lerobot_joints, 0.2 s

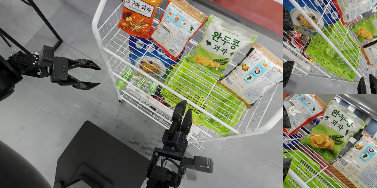R joints 34 -19 7 -116 -68 -6 -1, 398 -230 104, 96 12 -24, -12 -60 -79, 53. L joints 30 24 2 -130 -5 25 -47, 329 115 92, 50 -68 -53, -84 -54 -9, 54. Camera 191 -163 749, 24 15 -96, 52 -85 0
{"right_j1.pos": 34.5, "right_j2.pos": -19.1, "right_j3.pos": 6.9, "right_j4.pos": -116.5, "right_j5.pos": -68.0, "right_j6.pos": -6.5, "right_j7.pos": -1.4, "right_grip.pos": 55, "left_j1.pos": 29.8, "left_j2.pos": 24.5, "left_j3.pos": 1.5, "left_j4.pos": -130.0, "left_j5.pos": -5.4, "left_j6.pos": 24.6, "left_j7.pos": -47.4, "left_grip.pos": 55}

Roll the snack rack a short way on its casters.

{"right_j1.pos": 34.3, "right_j2.pos": -19.6, "right_j3.pos": 6.4, "right_j4.pos": -116.5, "right_j5.pos": -74.2, "right_j6.pos": -5.9, "right_j7.pos": -1.7, "right_grip.pos": 54, "left_j1.pos": 29.9, "left_j2.pos": 26.0, "left_j3.pos": -1.6, "left_j4.pos": -130.4, "left_j5.pos": -12.5, "left_j6.pos": 22.1, "left_j7.pos": -42.6, "left_grip.pos": 54}
